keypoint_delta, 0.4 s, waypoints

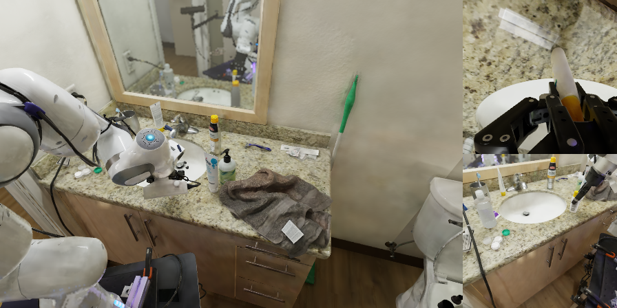R -239 723 639, -8 93 36, -98 -1 -19, 23. Camera 790, 0 67 75, 100 0 0

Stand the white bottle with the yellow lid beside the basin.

R504502499482499498526500507
